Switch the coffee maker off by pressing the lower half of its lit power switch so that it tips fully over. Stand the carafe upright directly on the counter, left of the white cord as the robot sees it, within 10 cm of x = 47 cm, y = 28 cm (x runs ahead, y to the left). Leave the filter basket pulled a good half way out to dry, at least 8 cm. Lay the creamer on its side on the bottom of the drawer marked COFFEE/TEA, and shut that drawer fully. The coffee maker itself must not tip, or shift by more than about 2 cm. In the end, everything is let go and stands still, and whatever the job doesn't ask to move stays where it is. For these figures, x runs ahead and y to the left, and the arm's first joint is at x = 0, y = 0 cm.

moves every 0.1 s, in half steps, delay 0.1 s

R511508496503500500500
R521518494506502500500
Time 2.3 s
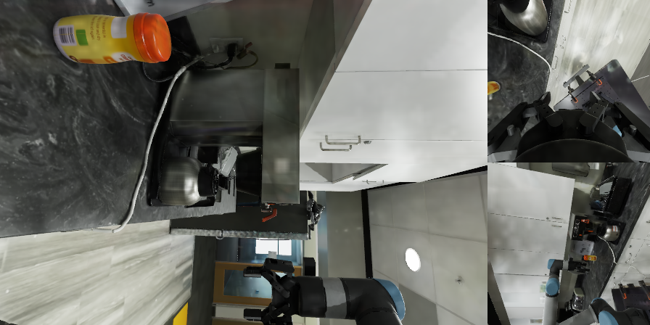C675 R606513161498600499491499400085

R553544485513504498495
R580568477520506496495
R615600467526508494490
R643622459533510492490
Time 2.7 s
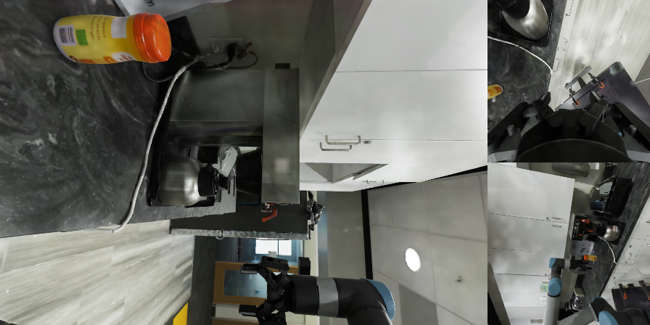C675 R612517159500600503490503401083

R662638452538510490489
R673648448540512490490
R677652447542512491489
R679654445543512490490
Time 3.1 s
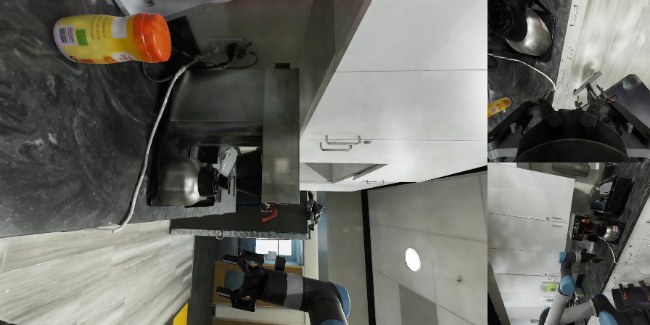C675 R631532154504598518486518403072

R679656445543512490490
R680656444543512490490
R680656444543512490490
R680656444543512490490
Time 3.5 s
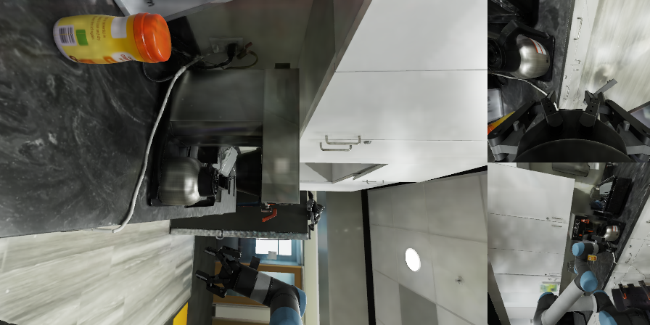C675 R653550148510593535483536408062

R682656445543514490489
R682654445543514490490
R682654445543514490489
R682654445543512490490
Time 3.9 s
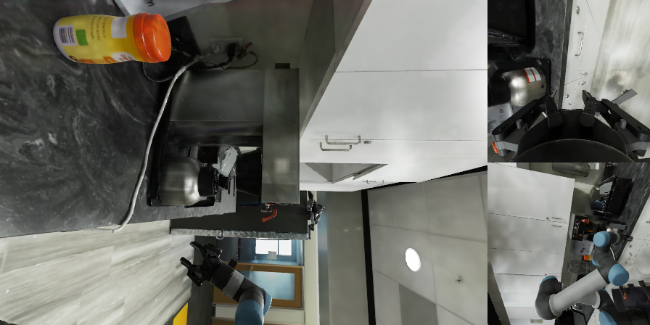C675 R675568142516585550480553417051

R677660454544512488489
R673666461544512488489
R650668481543512490490
R629668497542512491490
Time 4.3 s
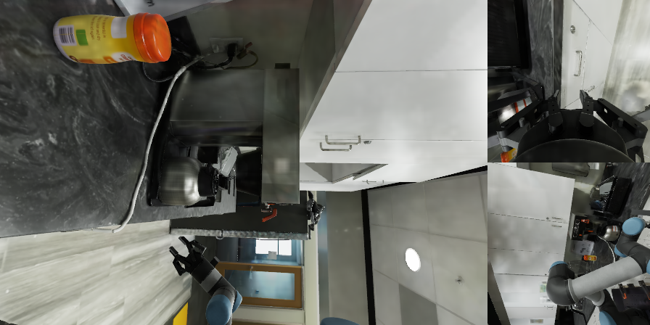C675 R697587136523574564479568429041

R597652512535510493494
R573636523531510495494
R549606523522508495500
R530580523517506496500
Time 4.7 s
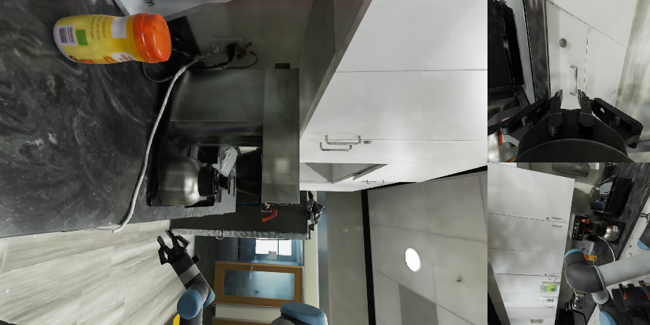C675 R711605137528562573479578441033

R517554517510502498500
R507532514507502498500
R502520510
R499512507
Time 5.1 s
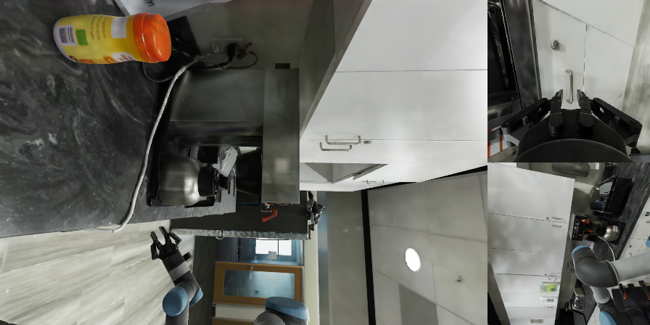C675 R714612139531558576479582446032

R499508504
R499506504
R497504503
hold
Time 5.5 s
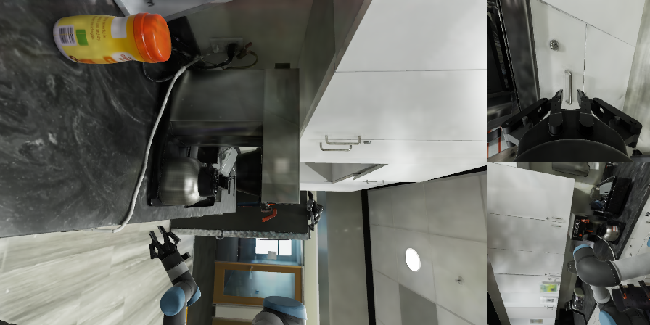C675 R714613139531557576479582447032

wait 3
R501506508
R504514517
R507528532
R513542546
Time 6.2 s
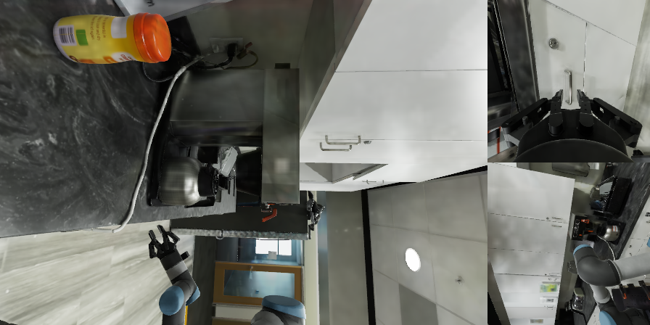C675 R714614140531557576479582447032

R515544550499500502493
R516544548499500502493
R513536540499500502491
R511526530
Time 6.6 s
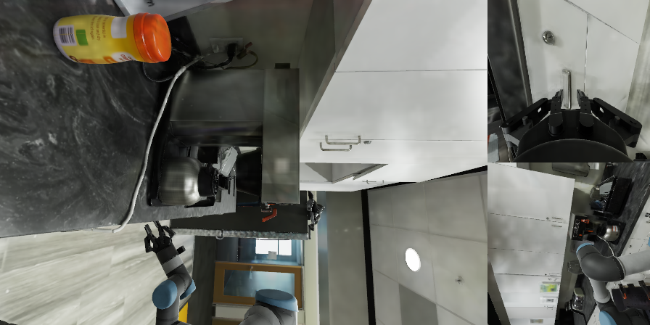C675 R715619146530557576478582447028

R510518519500500500487
R507510511500500500488
R505506504500500500489
R504502501500500500490
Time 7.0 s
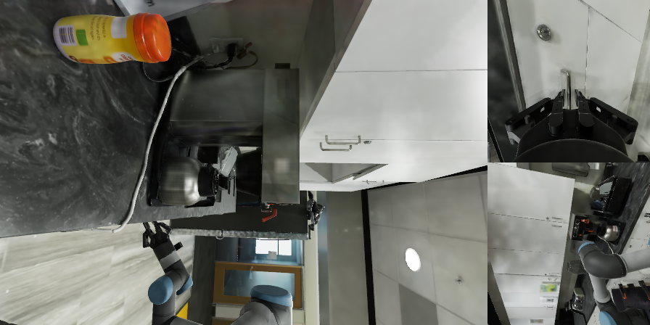C675 R716622149530557576478582447017

hold
R501500498
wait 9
R498498493
R498498487
R493498478
R489496467
R482496447
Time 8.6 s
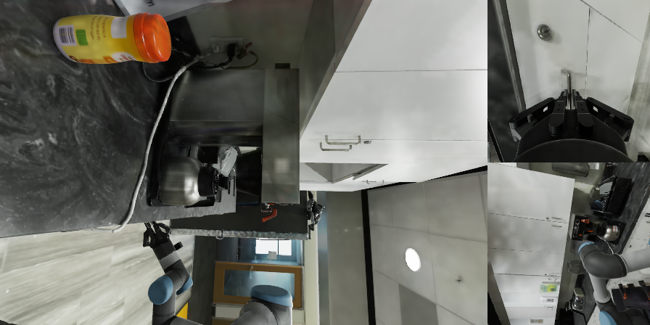C675 R716622148530557576478582447012

R473496430
R464496403
R454496382
R447496359
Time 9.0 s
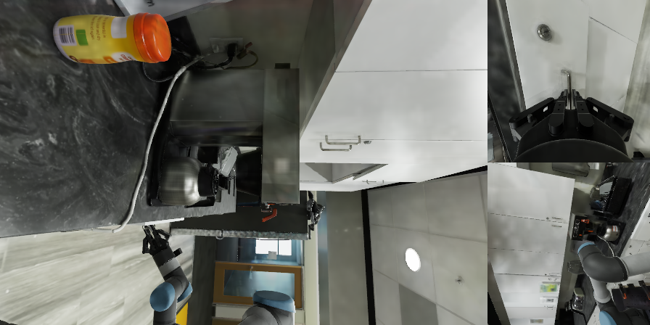C675 R713622141530557576478582447012

R440496343
R435496333
R433496326
R433496332
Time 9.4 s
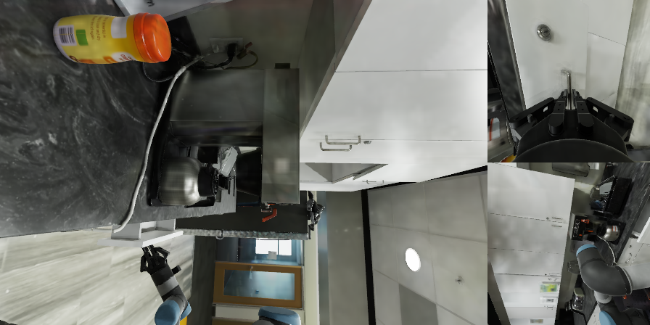C675 R706622122530557577478582447012

R437496337
R444496360
R452496377
R464496406
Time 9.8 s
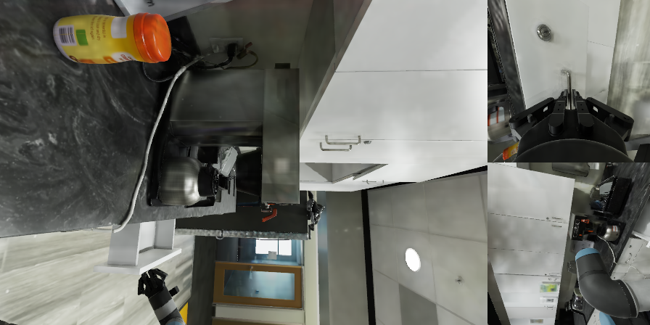C675 R699622105530557576478582447012

R473496430
R482496453
R489496470
R494496482
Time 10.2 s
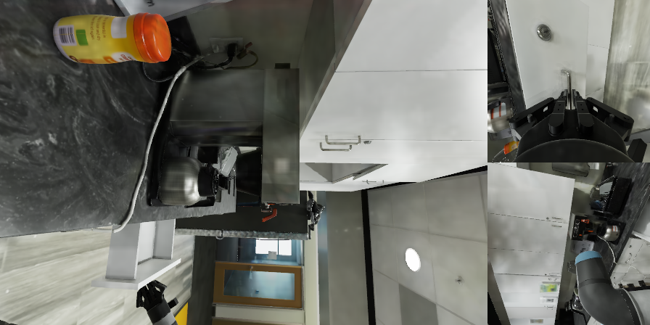C675 R696622097530557576478582447012

R496496489
R498494493
R500494494
R500494494
R500496494
R495488485
R492480475
R481456457498500499514
